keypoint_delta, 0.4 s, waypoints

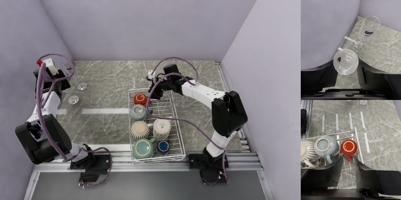R 2 701 460, -86 50 8, 10 0 100, 36. L -486 659 495, -39 50 77, 90 1 45, 52. Camera 854, 1 86 51, 100 -1 0

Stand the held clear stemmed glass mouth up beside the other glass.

R499507499502502503502503494 L498504498463502480537503516
